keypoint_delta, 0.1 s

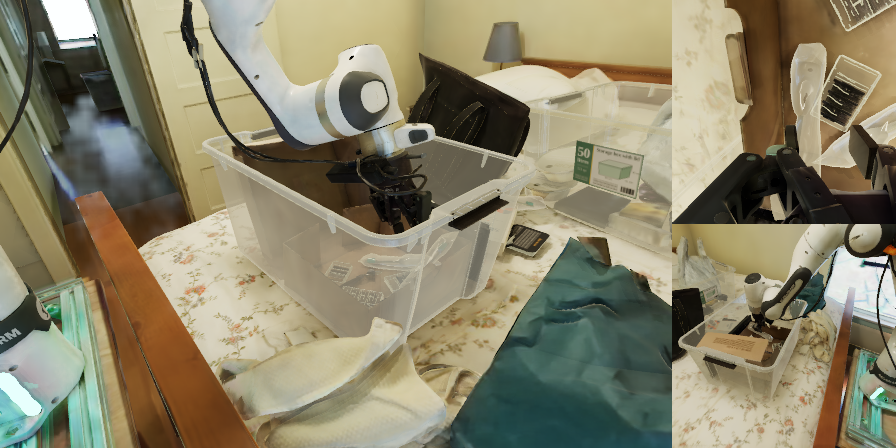R 119 417 650, 25 94 -21, -60 32 73, 42. Camera 538, -3 51 86, 100 5 0

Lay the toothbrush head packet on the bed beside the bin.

R507499499507496496502501503
